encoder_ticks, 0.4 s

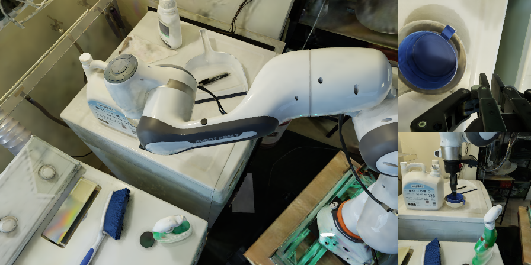R joints 5 21 32 -92 -16 108 10, 560 325 264, -1 -8 -100, -49 87 -7, 12. Camera 222 453 969, 35 -30 -89, -65 -76 0
2100,2285,2410,1005,1867,3271,2162,12

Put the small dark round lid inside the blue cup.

2169,2339,2424,1097,1868,3164,2185,22
